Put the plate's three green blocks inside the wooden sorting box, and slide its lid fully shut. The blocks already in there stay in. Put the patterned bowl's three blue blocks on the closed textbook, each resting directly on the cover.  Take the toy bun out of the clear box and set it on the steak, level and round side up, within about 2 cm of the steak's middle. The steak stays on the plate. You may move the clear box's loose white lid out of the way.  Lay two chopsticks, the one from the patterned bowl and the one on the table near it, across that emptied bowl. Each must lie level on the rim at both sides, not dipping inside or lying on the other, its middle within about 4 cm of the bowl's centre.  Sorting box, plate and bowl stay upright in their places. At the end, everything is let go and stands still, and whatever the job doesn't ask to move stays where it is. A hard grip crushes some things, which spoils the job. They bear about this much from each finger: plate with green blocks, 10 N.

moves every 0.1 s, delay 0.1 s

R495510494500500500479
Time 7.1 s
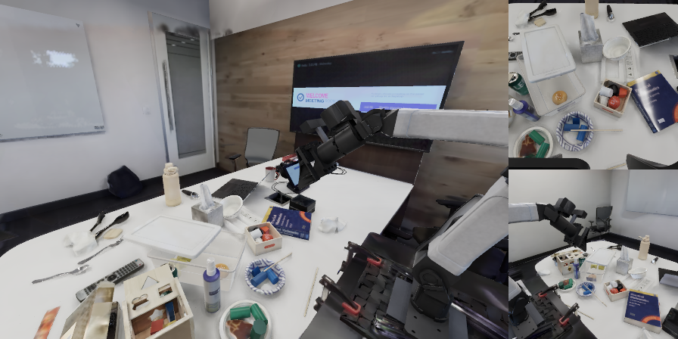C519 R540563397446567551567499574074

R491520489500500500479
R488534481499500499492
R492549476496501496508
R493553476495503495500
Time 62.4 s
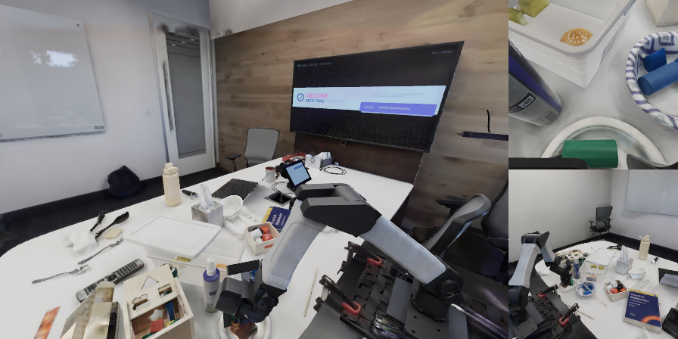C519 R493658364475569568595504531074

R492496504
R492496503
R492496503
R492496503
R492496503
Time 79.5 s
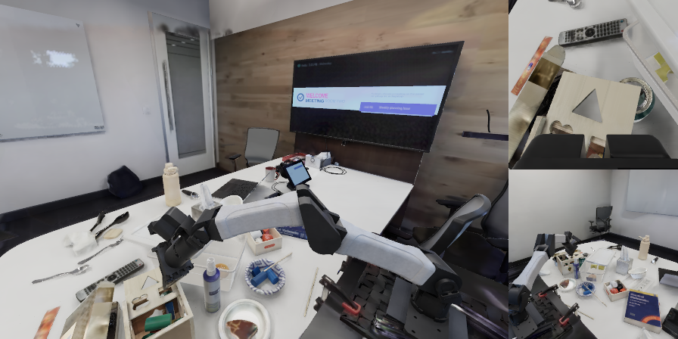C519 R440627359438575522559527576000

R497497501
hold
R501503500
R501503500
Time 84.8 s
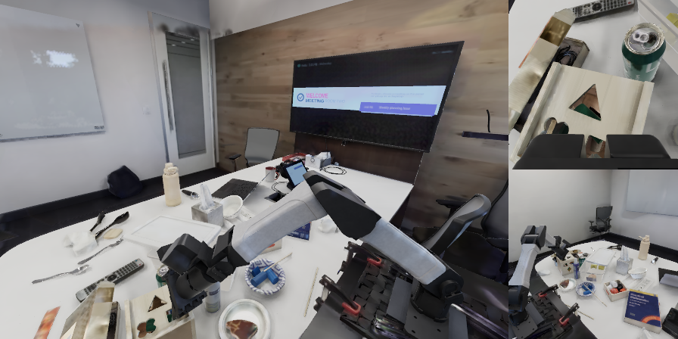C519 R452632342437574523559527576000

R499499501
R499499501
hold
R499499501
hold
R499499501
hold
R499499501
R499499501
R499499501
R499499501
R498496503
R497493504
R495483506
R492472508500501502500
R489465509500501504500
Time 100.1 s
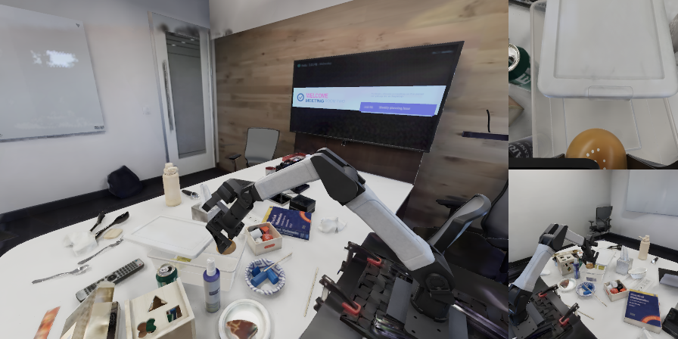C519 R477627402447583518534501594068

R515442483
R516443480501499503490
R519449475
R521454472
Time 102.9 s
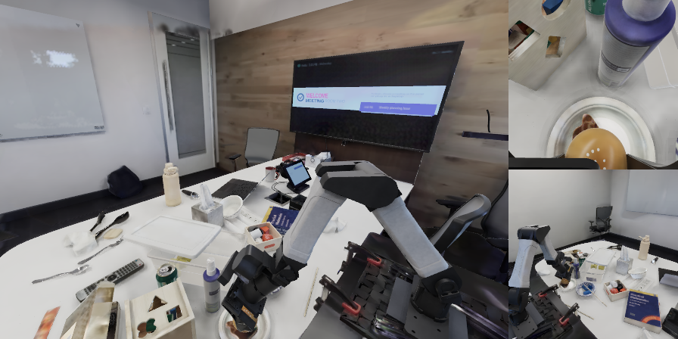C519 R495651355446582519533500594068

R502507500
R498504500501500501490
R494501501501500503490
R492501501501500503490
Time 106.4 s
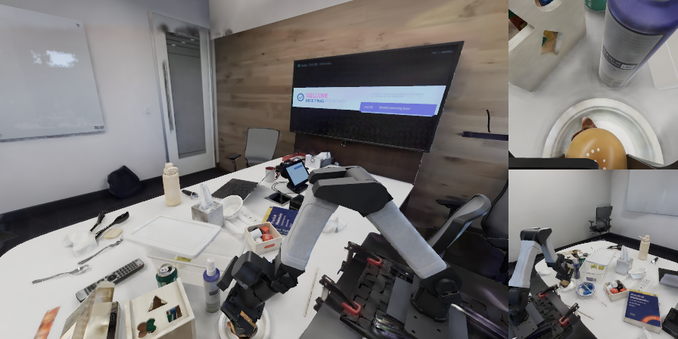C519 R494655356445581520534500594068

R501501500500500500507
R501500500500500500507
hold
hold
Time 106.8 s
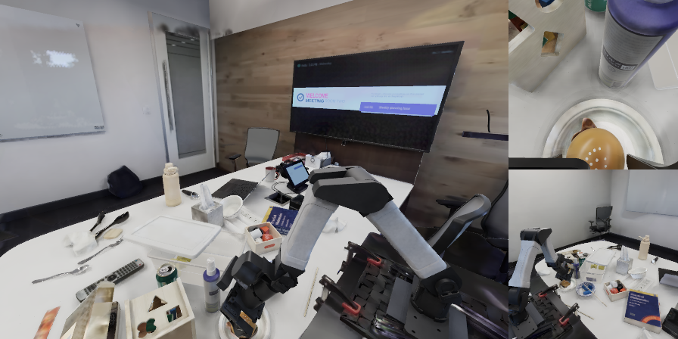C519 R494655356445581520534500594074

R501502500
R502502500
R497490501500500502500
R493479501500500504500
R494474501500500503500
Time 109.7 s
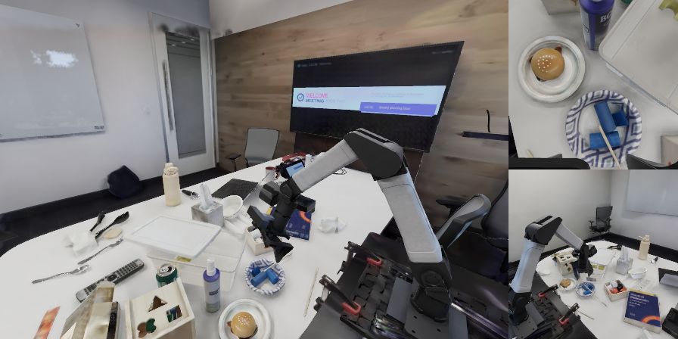C519 R519628395460589481456499590074

R523522530501474497500
R516521520500480498500
R514522517500483499500
R513521515499486498500
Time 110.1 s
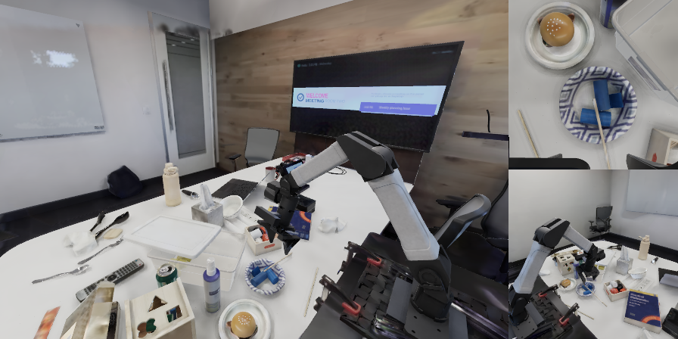C519 R525631404467591475437499578074

R514522515498488497500
R515522514498490497500
R512520509498493497500
R510520507498495497500
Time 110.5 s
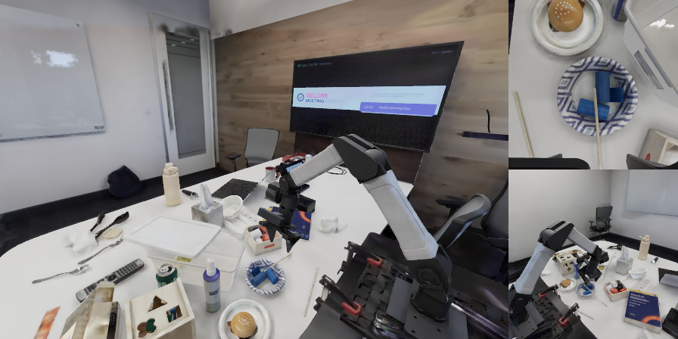C519 R527633408470591472428498569074

R508521505497496497500
R509523505497496496500
R510524504497497496500
R511524504497497496500
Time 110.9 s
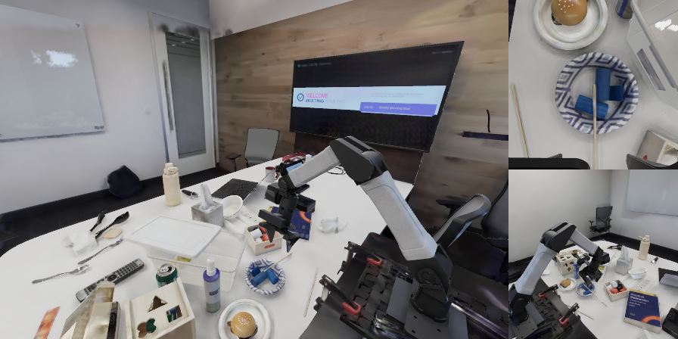C519 R527635410472591471424497565074

R511523504497498496500
R510520504497499496500
R510517502496500496500
R510516501496500496500
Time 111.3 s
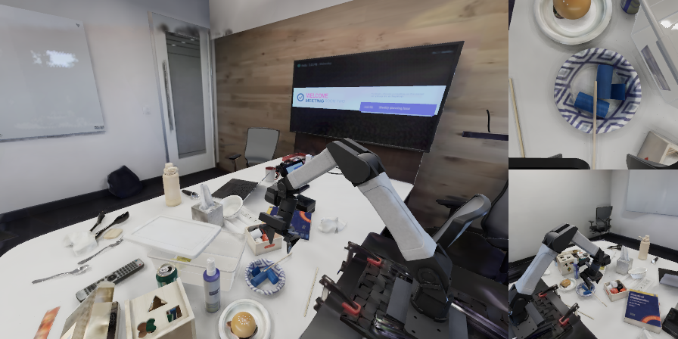C519 R527637411473592471422498563074

R510516501496501496500
R510516500496501496500
R510516500496501496500
R509514500497501497500
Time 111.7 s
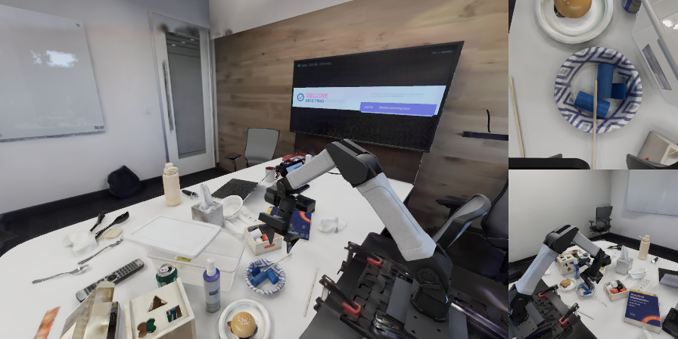C519 R527638411475592469422499562074

R505508500
R501502501
hold
hold
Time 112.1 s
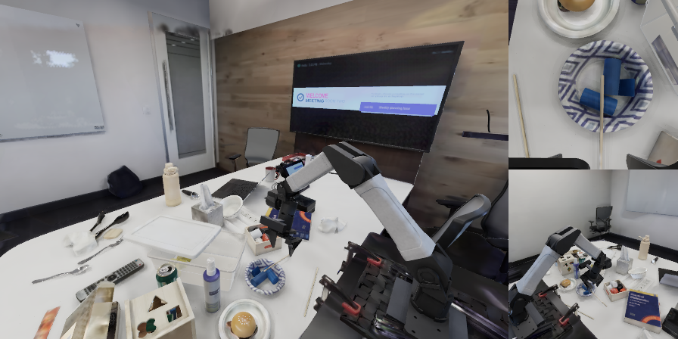C519 R529641411476592468422502563074

hold
hold
hold
R499507502500500500460
R498514505500500500460
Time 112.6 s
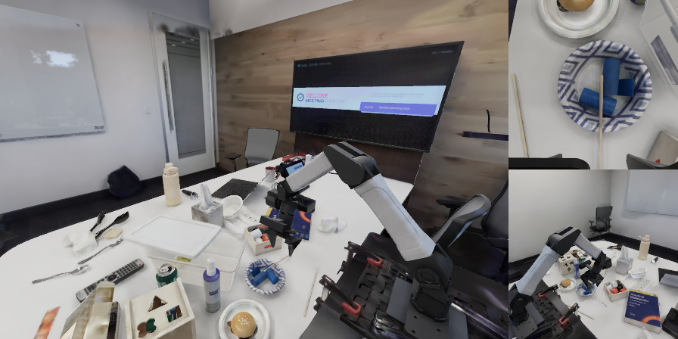C519 R529641411476592468422502563067

R498519506499500500465
R498521507500499500486
R501520503499499500506
R503518498
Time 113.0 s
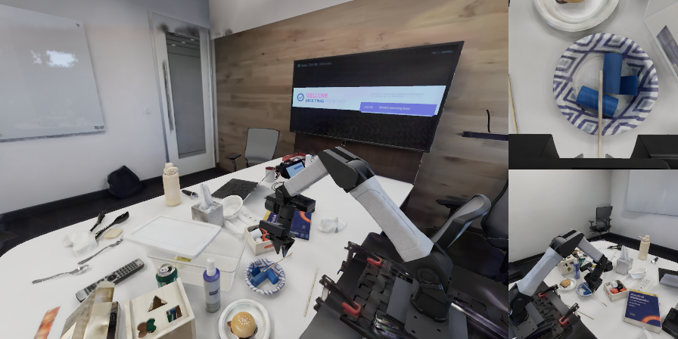C519 R529647412478591466422505563025

R505516495499500499500
R506514493
R509513490497500498500
R507513492497500498500
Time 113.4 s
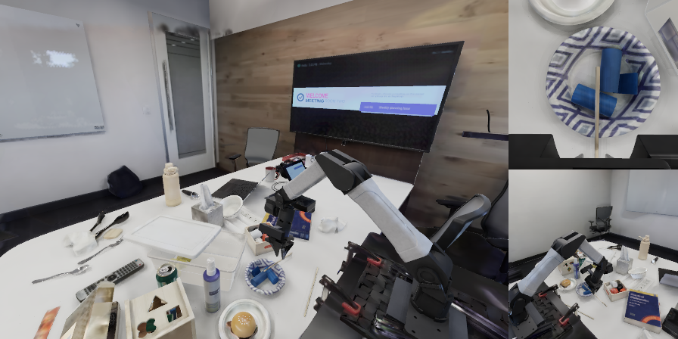C519 R529650413477591467422503562025

R505512494498500499500
R502511498
R499508501500501501500
R496507504501501502500
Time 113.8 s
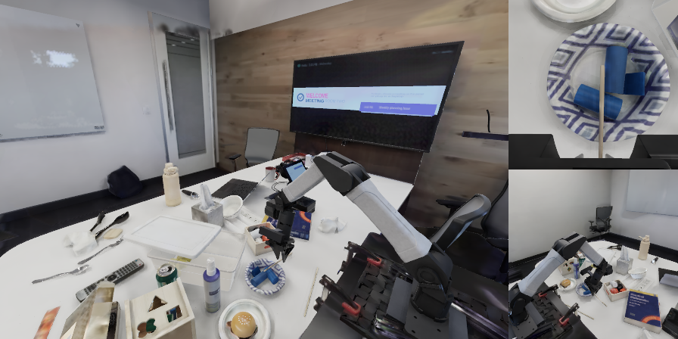C519 R530653412478591465422505562025

R495504505
R497502503
R498502502
R498501502
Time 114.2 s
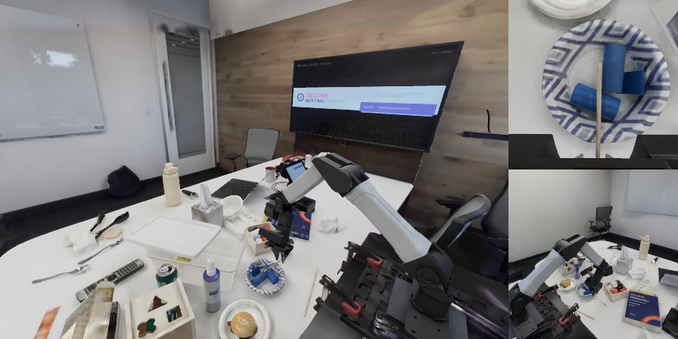C519 R529654413478591466422504562025

R498501502
R498501502
R498501501
hold
hold
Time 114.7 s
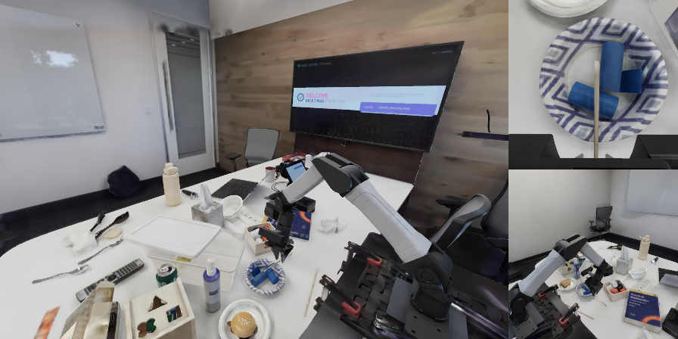C519 R529654413477591467422503562025

hold
hold
R499499500500500500476
R500500500500500500476
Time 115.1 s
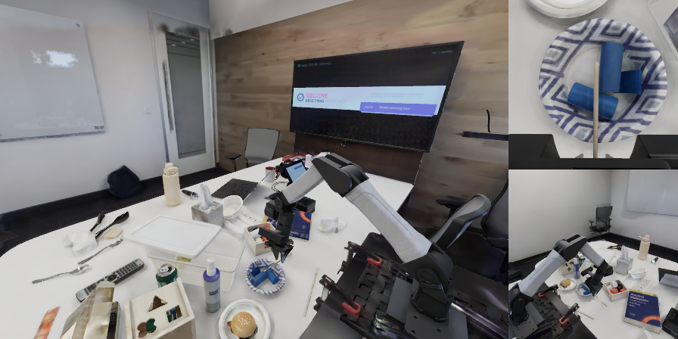C519 R529654413477591466422503562017

R500500500500500500490
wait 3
R498489502502500501498
R495478506503500502498
R498475504503500502498
R500472503504500503498
R505471501504499502498
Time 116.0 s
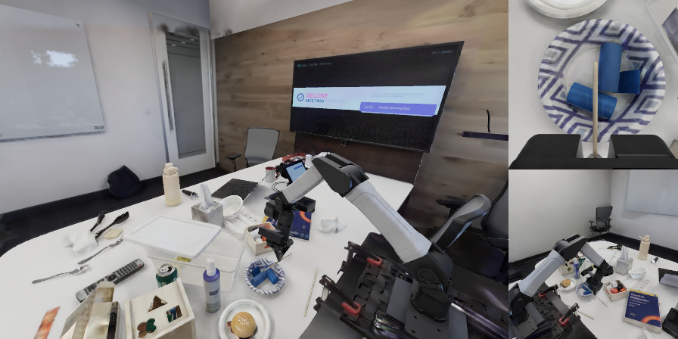C519 R528654414476591467422502562002

R512472497504499501498
R518477494505498499498
R522481493506497497498
R527482494509494495498
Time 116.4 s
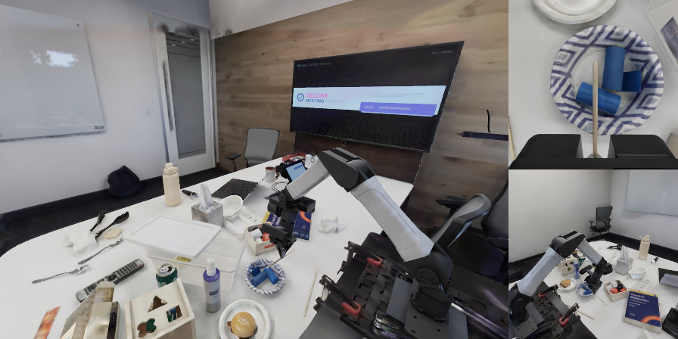C519 R532649412476592468422501563002

R530483495511493495498
R535487502513492493498
R539493508515491492498
R535505510513491491498
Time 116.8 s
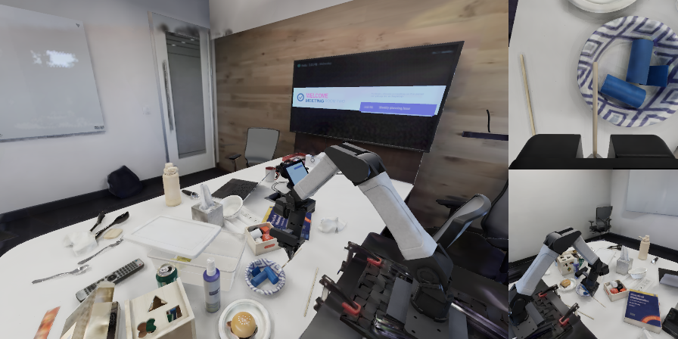C519 R540648410481595474419500559002

R531512507510491490498
R523514504508492491498
R520516500505493492498
R519520495503494492498
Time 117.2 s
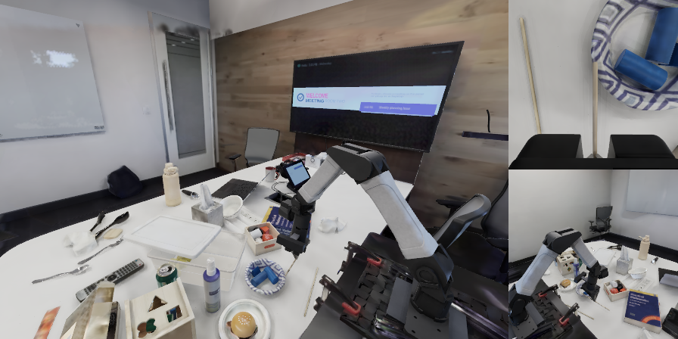C519 R545651414487598484415497553002

R517520492502495492498
R514517492502495493498
R512514492502496494498
R511510492501496495498
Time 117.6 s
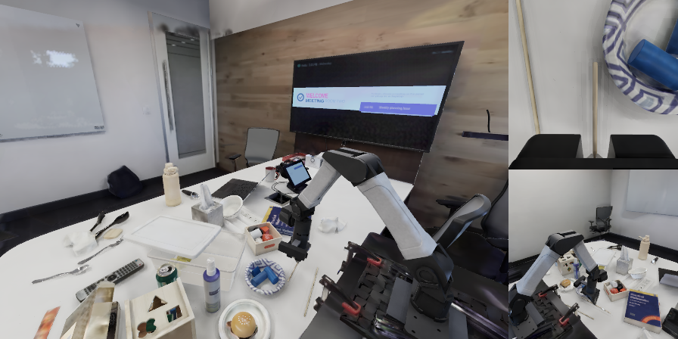C519 R548657414491599487414499551002

R511509491500497495498
R510510492500497495498
R510511492500498496498
R510511492500498496498
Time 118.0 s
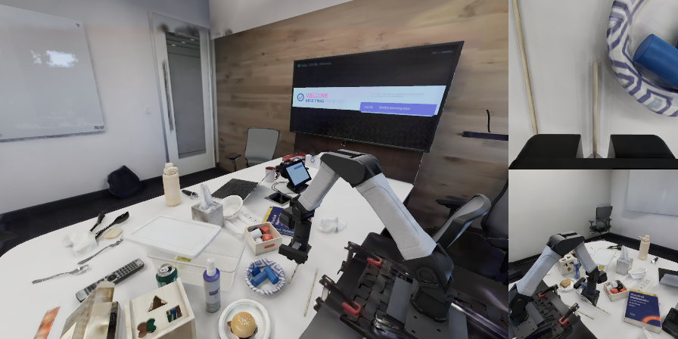C519 R548659414492599488413499550002

R509507492499498496498
R509505491499498496498
R509504492499498496498
R509503492499498496498
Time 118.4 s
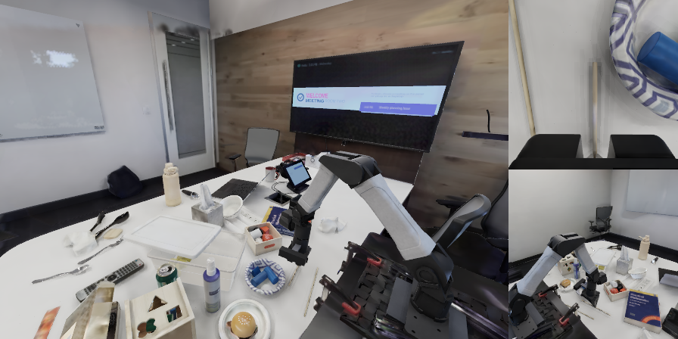C519 R549660414492599488413499550002

R508503492500498496498
R508502492500497496498
R507502493499498497498
R503500496
R500499498
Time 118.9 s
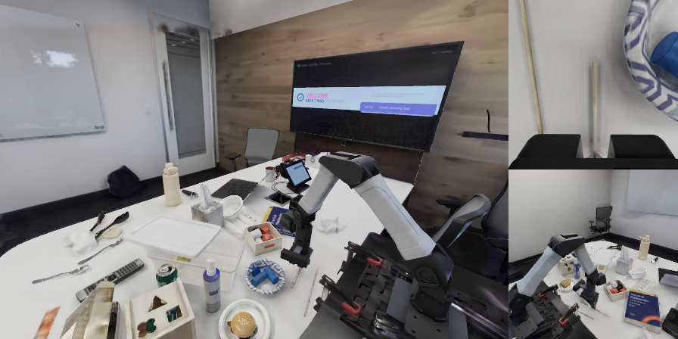C519 R551661413495599488413501549002

R500499498
R500499498
R499499498
R499499499
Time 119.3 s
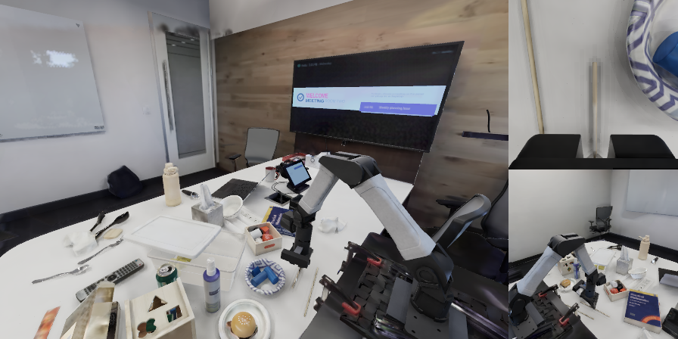C519 R551661413495599488413502549002

R498499500
hold
hold
R499499500501500500522
R499499500501500500522
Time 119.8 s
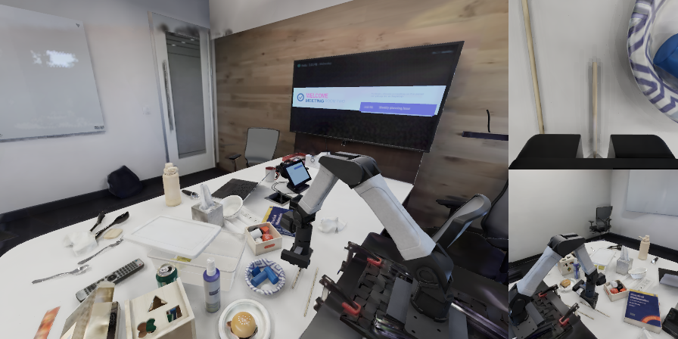C519 R551661413495599487413502548004

R500499500500500500518
R500498501
R499498503
R499498503
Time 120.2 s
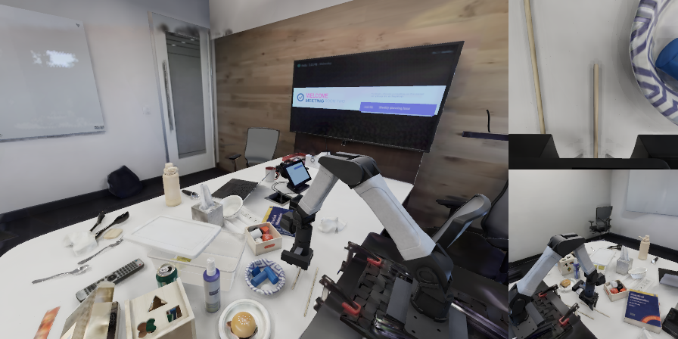C519 R551662412496599487412502548025

R499498503
R496487506502501502500
R493475510503502504500
R489468508502505505500
R486465506501507506500
R486468494497511506500
R485469484494513507500
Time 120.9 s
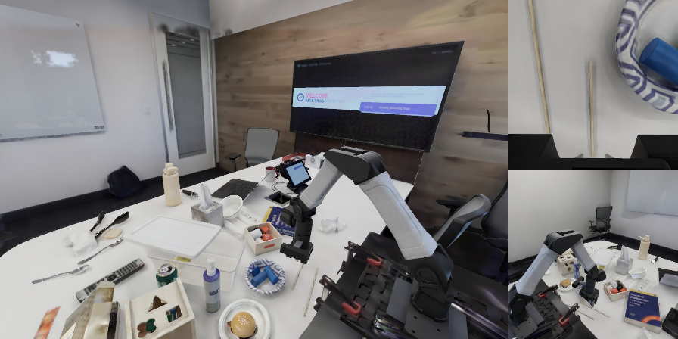C519 R550654412494599488414501551025

R480467479492516509500
R478465476491518510500
R470463482491520513500
R463461488492521514500
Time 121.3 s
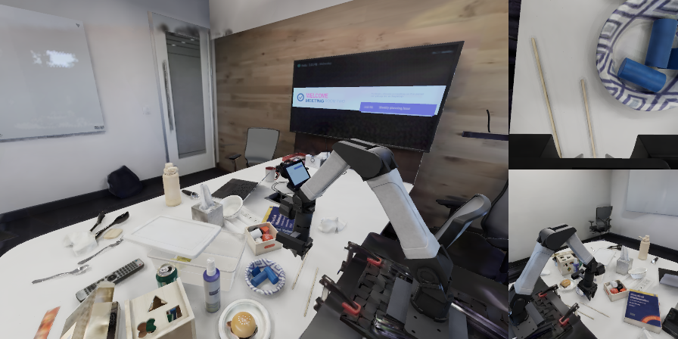C519 R545645408486598483422500562025

R461475490490521512500
R459487493488521511500
R462495497488518509500
R469503498489515507500
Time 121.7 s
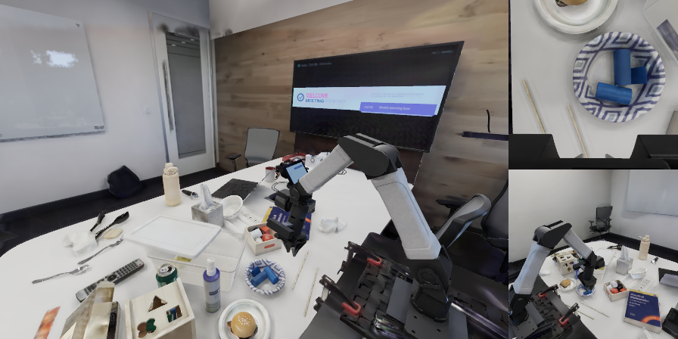C519 R536638405473594480435498576025

R476509497490512505500
R481509495491510503500
R482509497494507503500
R483508499496506504500
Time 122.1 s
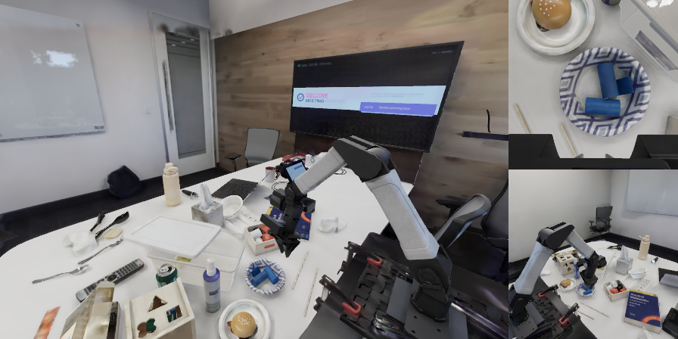C519 R531639405468591476444502583025

R485509500496505503500
R486510499496504503500
R486511499496504502500
R487510499497503503500
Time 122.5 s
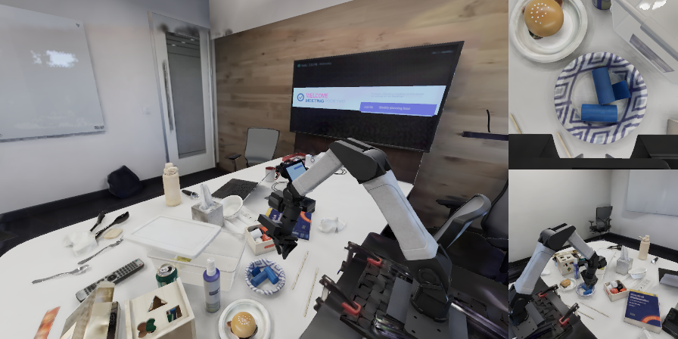C519 R529641404465590475448503585025

R488507500498502503500
R490504500498502502500
R492504500
R492504500
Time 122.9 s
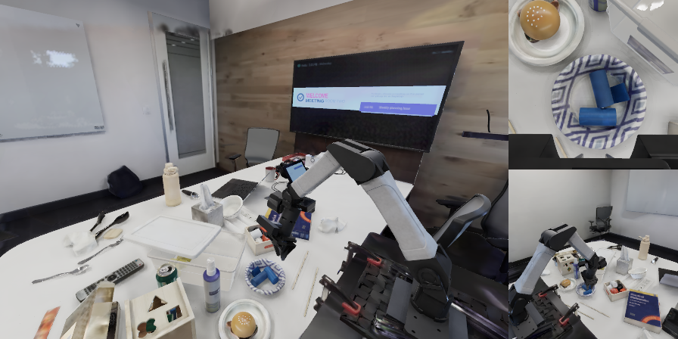C519 R527642404464590475449504586025

R494503500
R495502500
R496500501
R498500501
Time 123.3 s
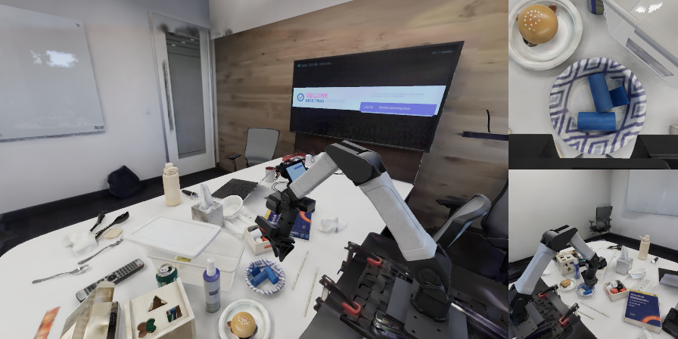C519 R526643404463589474450505586025

hold
hold
hold
R501509492501499499540
R502518483501499497540
